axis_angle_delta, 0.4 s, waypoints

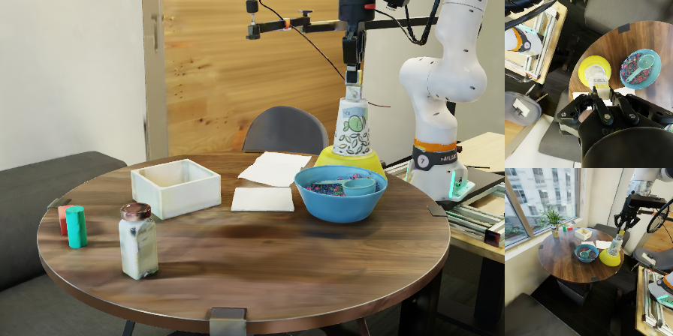R 449 57 234, -2 0 -100, 88 48 -2, 30. Camera 1388 808 431, -62 -71 -32, -75 66 0

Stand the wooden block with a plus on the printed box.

position: -0.2 0.0 -0.2; rotation: -0.15 -0.98 -0.15 0.8; gripper: 5.4
